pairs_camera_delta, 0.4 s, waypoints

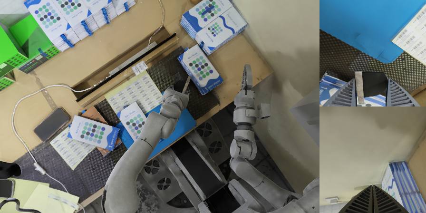R 353 -157 1239, 12 -95 29, -8 29 95, 0. L 83 -70 1347, 17 -34 92, -94 -35 4, 55. Camera 1403, 0 -12 -99

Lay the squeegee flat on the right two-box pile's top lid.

R: position x=+0 y=+0 z=+0 | L: position x=+61 y=-45 z=+8 rotation rx=-0.2 ry=-2.1 rz=-14.6 grip=-5
